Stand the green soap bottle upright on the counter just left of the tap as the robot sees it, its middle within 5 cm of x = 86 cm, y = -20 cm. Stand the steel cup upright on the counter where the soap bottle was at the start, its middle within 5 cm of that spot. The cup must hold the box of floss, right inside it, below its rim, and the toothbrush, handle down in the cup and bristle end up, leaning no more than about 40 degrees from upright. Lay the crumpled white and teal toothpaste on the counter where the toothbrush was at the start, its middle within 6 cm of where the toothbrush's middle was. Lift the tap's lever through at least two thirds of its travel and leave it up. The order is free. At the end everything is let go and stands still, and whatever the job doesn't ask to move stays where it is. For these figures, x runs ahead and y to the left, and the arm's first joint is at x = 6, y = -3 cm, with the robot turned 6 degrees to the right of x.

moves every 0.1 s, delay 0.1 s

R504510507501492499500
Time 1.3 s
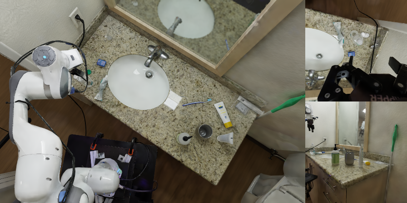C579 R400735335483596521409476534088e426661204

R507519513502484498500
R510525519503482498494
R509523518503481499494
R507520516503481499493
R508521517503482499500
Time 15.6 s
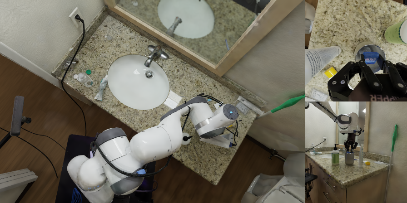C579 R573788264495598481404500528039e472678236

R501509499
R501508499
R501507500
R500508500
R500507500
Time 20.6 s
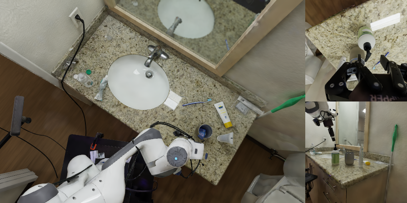C579 R542764254523596516443500582053e425662194

R505520503
R503518502
R501516502
R500513502
R501510501
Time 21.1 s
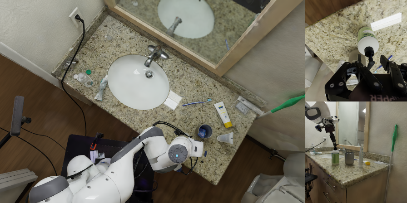C579 R543774255523596516443500582053e432661199

R501509501
R500508501
R500508501
R500507501
R501507501
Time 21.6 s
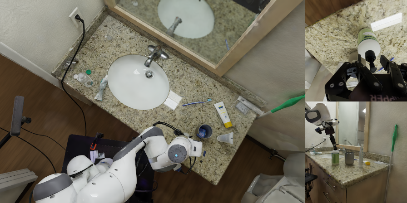C579 R544778255523596516443500582053e435661201

R501505501500500500460
R500502501500500500460
R500501501500500500460
R500500501501500500460
R500500501501500500468
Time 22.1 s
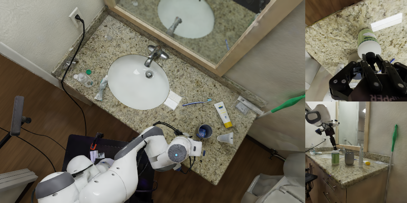C579 R544780255523596516442500582027e436661202

R500500501500500500473
R500500501500500499473
R500500500500500499473
hold
hold
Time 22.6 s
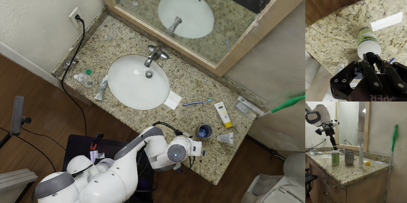C579 R544780255524596517442500582026e435661201

hold
R500483500
R500465500
R496453506
R492456511500499501490
R487475522500497500490
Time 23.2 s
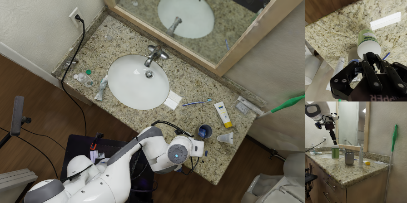C579 R542764258524596517442500581026e429661197

R485487528500497500490
R483496530500497500490
R484494529500497500490
R484492528500497500490
R483492529500497500490
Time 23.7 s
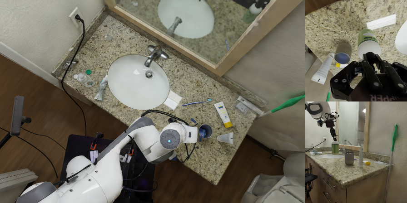C579 R533760272522596518436500577026e426661196

R483493529500497500490
R483494529501497500490
R483494529501497500490
R483494530500497500490
R484493530500497500490
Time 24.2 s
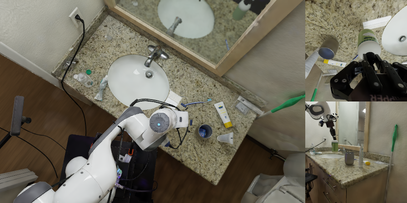C579 R523757287522596519432501573026e425661197

R484494530500497500490
R484494529501497501490
R484494530500497501490
R484493531500497500490
R484494531500497500490
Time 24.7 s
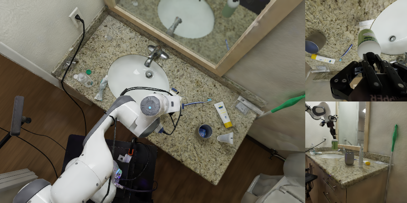C579 R514754302520596521427500569026e427661201

R483494530501497500490
R484494529500497500490
R483494530500497500490
R484494531500497500490
R484494530500497500490
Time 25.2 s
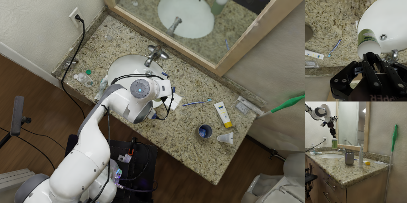C579 R505752317519596522423501564026e429660206

R484494529500497501490
R483494530500497500490
R483494530500497500490
R483494530500497500490
R485493530500497500490
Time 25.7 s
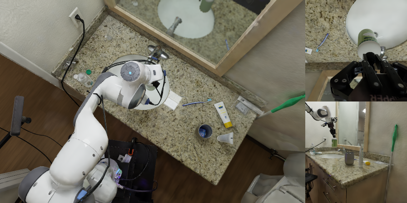C579 R495749332517596523419500559026e432661213

R485494530500497500490
R484496531500497500490
R485497532500497500490
R485497531500497500490
R487499532500497500490
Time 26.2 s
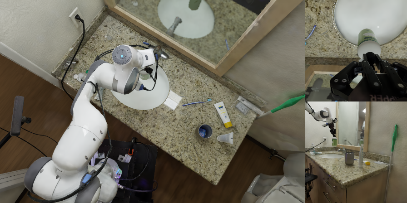C579 R487748346516596524416500555026e435662221

R488500533500497500490
R489502533500497500490
R489504533500497500490
R491505533500497500490
R492506533500497500490
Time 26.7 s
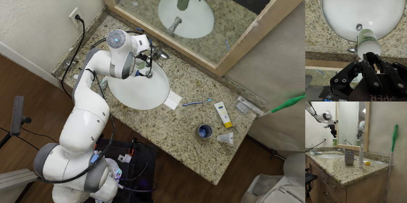C579 R481750363514596525413500549026e439665233

R493508533500497500490
R494509532500497500490
R495511533500497500490
R497512533
R498513532500498500490
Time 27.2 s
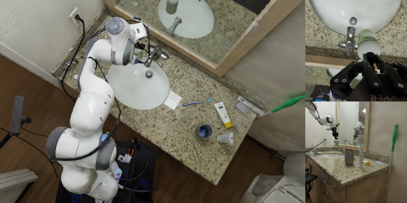C579 R477756379513596525410500545026e443672247

R498514531500497500490
R500515531501497500490
R500515531501497500490
R500515531500497500490
R499515531500497500490
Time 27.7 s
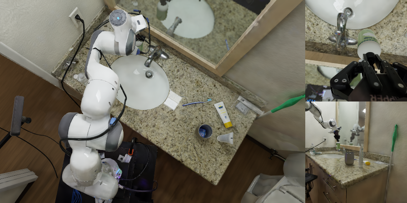C579 R476764394512596527408500540026e447682261

R500515529
R501514525500498500490
R501510518
R500509511
R500510505
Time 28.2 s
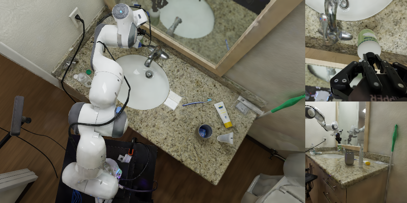C579 R476773406511596526407500537026e449694272

R500512503
R501510504
R500506503
R499504503
R500504502
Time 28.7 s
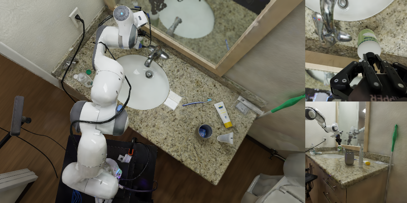C579 R476778407511596526407500537026e449697273

R500506502
R500506502
R500503502
R500501501
R500501501501499500524
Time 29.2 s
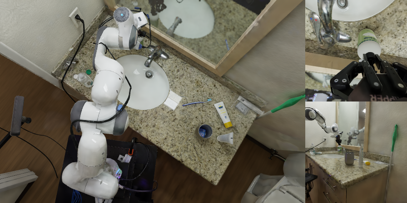C579 R476780407511596526407500537026e449697274

R500502501501499500524
R500502500500500500524
R500501500500500500516
R500500501500500500508
hold
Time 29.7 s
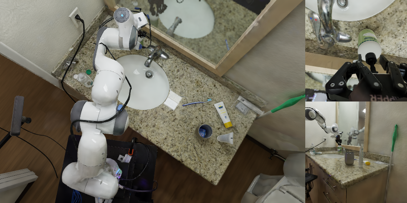C579 R476780407511596527407500536050e449696273

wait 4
R495499487
R489498474
R488498464
R491500463
R500504466502502500491
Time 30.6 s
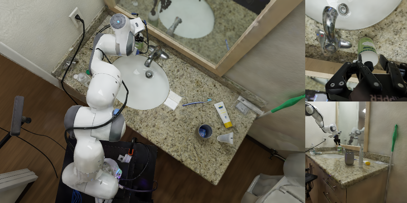C579 R473780396511596526407501536050e447687265

R504505466504502499491
R511507467504502498483
R515508468504503498490
R517508471505504498482
R517508471505503498490
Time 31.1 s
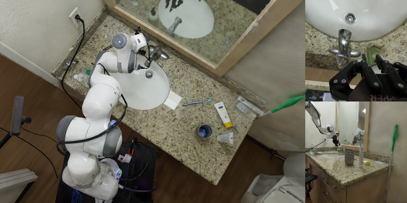C579 R478783381514594532409500541030e446677255

R516509470504503498481
R517508471504503498489
R518506480504502498484
R519505488503502499493
R518503502502501499494
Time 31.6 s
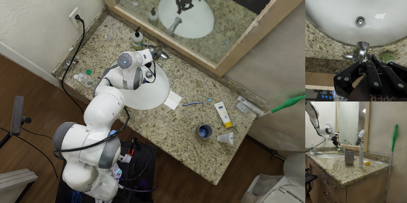C579 R488787369519591538411500545006e447673249

R515501511
R510496514
R509491511
R506488509
R505488509
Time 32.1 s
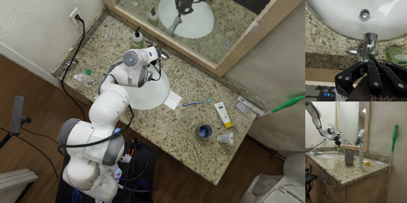C579 R495785373520590539411501546003e449675251

R506489510
R506490511
R506491511
R505492510
R503495506
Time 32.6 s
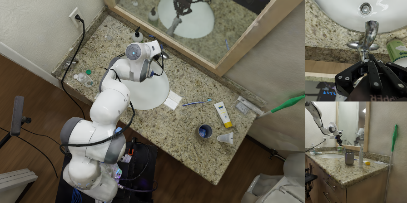C579 R498779378520590539411501546003e450676252

R501498502
hold
hold
R493499488500501501497
R488498476500501501514
R494496467499502501500
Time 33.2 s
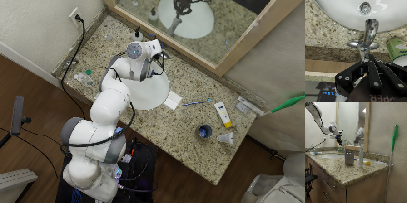C579 R497779377520590538411500546003e450676251

R505496467498504502500
R516498471498505502495
R518498473498505503490
R519498473497505503495
R520498473497505503500
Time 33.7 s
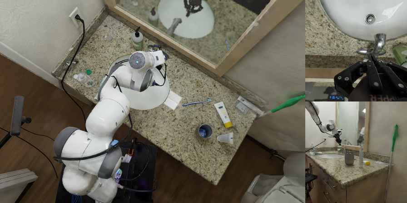C579 R504777360519592533416498554007e448670242

R519498474498505502500
R518498473498505502500
R519497473497505503500
R519497474497505503500
R519498474498505503506
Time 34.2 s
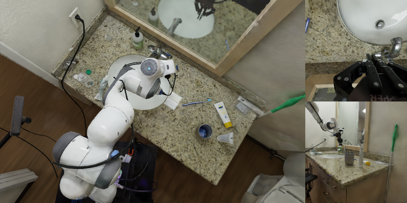C579 R514776348518594528421497561010e449668237

R518498474498505503506
R518497473497504503506
R519497474497504503500
R519498474498505503500
R520498474498505502500
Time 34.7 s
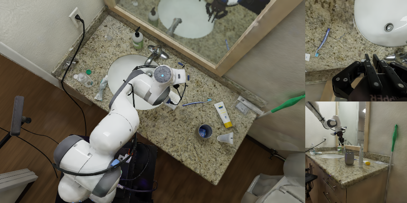C579 R525775334516596522427496569017e450667233

R519497474497505502500
R518497474497505503500
R519497474498505503506
R519497474498505503506
R519498475497505503507
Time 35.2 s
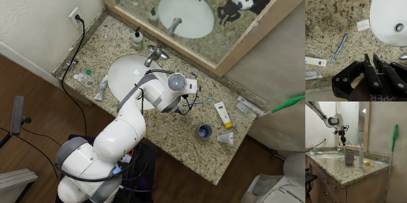C579 R537774319513598516435496576023e452666230

R519497475497505503500
R520498475498505503500
R520498475498505503500
R520498476498505503500
R519498476497505503500
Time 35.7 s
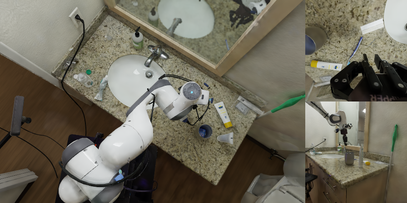C579 R547773307510599511443496582025e454667229

R519498475497505503506
R520498475497505503506
R521497474498505502507
R520498474498505502500
R519498475498505503500
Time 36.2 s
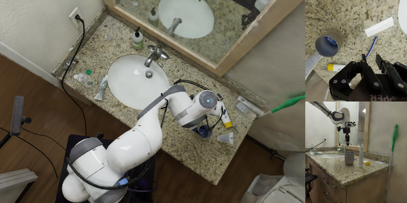C579 R558772293507600506451498587033e458668228

R519498476497505504500
R519498478497504503500
R515498482498503502500
R511498485499503502500
R506499492
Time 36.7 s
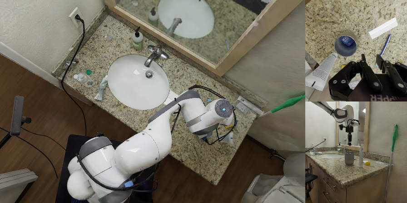C579 R568771281502600502459499591034e463670229

R506499493499501501506
R505499494499502501506
R506499491
R506499492499502501500
R504500494
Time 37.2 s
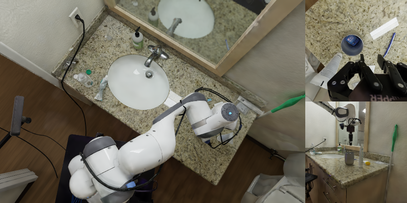C579 R571771278501600501461499592040e465671229

R504499495
R504499494499501501500
R504499494
R502500497
hold
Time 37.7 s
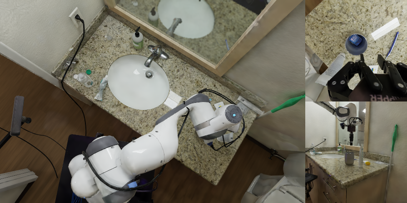C579 R573770275500600500462500593040e467672229

hold
hold
R496512499501501500494
R492525498502501501494
R492532498503500501492
R495527498
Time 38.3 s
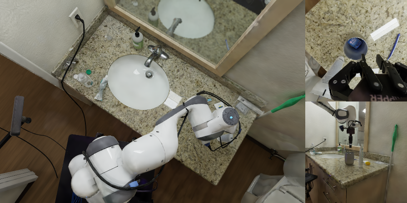C579 R570777275498600501463498593034e467672229

R498516499502500500500
R498513500
R499513500
R499514500
R500511501
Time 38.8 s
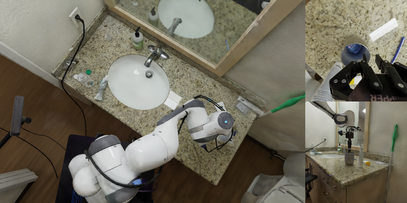C579 R569787274498600503463496593030e468673230

R500507501
R501507500
R501508500
R501508500
R500505501
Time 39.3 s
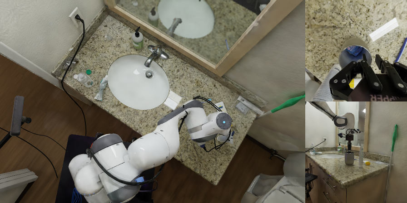C579 R569791274498600503463496593030e470674231

R500503500501500500470
R500502500501500500470
R501501500500500500472
R500501501500500500482
R501500500500500500491
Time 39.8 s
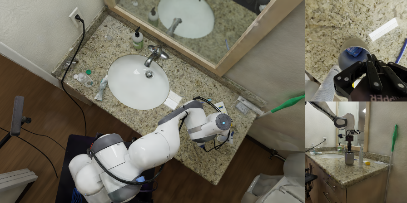C579 R569792275498600504463495593004e470674231

R500501500
hold
R500484500
R500467500
R492458496500505500496
